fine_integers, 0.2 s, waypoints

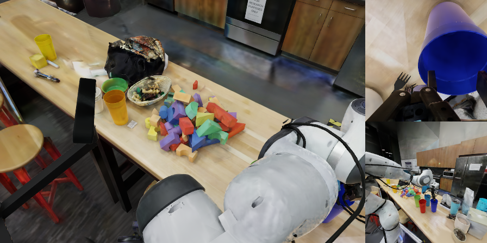R 348 -267 175, 10 -23 -97, 89 46 -2, 46. Camera -196 -18 871, 61 31 -73, 44 -90 -1
34790,-26664,17534,15220,25015,-2144,4555

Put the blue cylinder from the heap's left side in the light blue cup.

36419,-21827,21917,15037,25174,-1922,8765
